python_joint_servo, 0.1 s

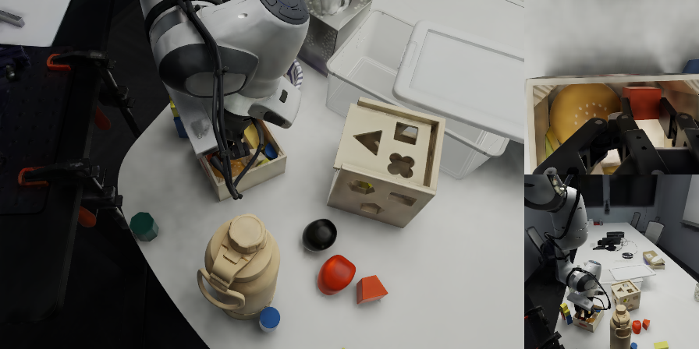R joints -20 44 13 -134 -24 156 -10, 376 0 34, -31 5 -95, -37 91 17, 31. Camera 432 -387 663, 4 45 -89, 100 -7 1
arm.servo_j([-0.346, 0.759, 0.226, -2.334, -0.410, 2.731, -0.176])
arm.gripper.move(0.031)

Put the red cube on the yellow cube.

arm.servo_j([-0.397, 0.646, 0.285, -2.397, -0.381, 2.668, -0.207])
arm.gripper.move(0.000)
